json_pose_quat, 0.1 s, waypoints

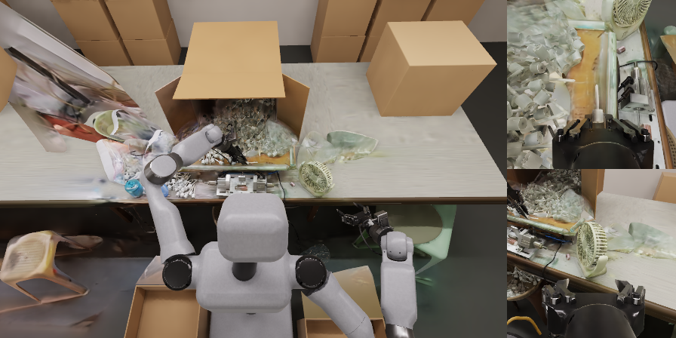R 314 -440 230, 75 29 -60, 37 -93 2, 85. L 625 20 130, 5 -51 -86, -100 -6 -2, 18. Camera -165 -46 1307, 54 2 -84, 1 -100 -2
{"right": {"position": [0.314, -0.440, 0.230], "rotation": [0.077, -0.877, -0.171, -0.442], "gripper": 0.085}, "left": {"position": [0.625, 0.020, 0.130], "rotation": [0.178, 0.701, -0.661, 0.201], "gripper": 0.018}}

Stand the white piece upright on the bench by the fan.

{"right": {"position": [0.375, -0.359, 0.237], "rotation": [0.112, -0.889, -0.147, -0.420], "gripper": 0.071}, "left": {"position": [0.624, 0.024, 0.146], "rotation": [0.198, 0.728, -0.589, 0.290], "gripper": 0.013}}
